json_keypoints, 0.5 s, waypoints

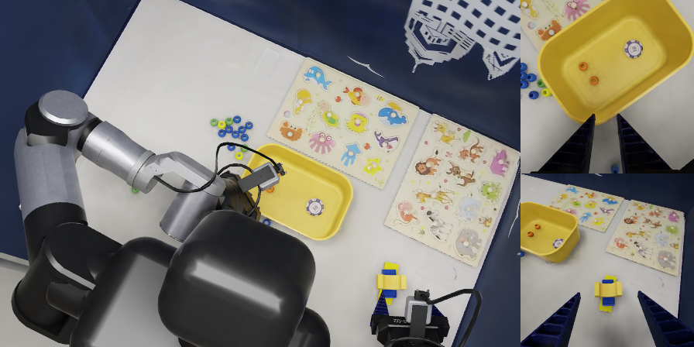R 212 -294 156, 72 29 -63, 37 -93 0, 76. L 276 55 107, 35 -27 -90, -60 -80 0, 30. Camera 36 -67 1397, 23 10 -97, 40 -92 0
{"right": {"points": [125.8, -328.9, 231.3, 194.5, -249.7, 155.7, 230.4, -338.7, 155.9]}, "left": {"points": [233.3, 86.9, 214.2, 260.7, 34.5, 106.7, 290.9, 74.9, 106.6]}}

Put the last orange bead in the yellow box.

{"right": {"points": [125.8, -328.9, 231.3, 194.4, -249.5, 155.7, 230.4, -338.9, 155.9]}, "left": {"points": [189.5, 109.9, 190.4, 204.4, 50.3, 84.2, 243.9, 82.6, 83.8]}}
